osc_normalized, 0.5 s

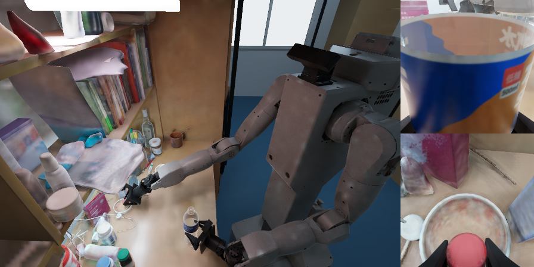R 847 -252 48, 76 -16 -63, -20 -98 0, 31. L 559 40 115, 58 -81 -8, -81 -58 0, 63. Base. Camera 668 500 943, -25 -79 -56, -95 31 0

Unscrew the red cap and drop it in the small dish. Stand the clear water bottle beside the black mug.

[0.064, -0.029, -0.093, -0.004, 0.018, -0.037, 1.00, 0.000, 0.000, 0.000, 0.000, 0.000, 0.000, 0.51, 0.000, 0.000, 0.000]
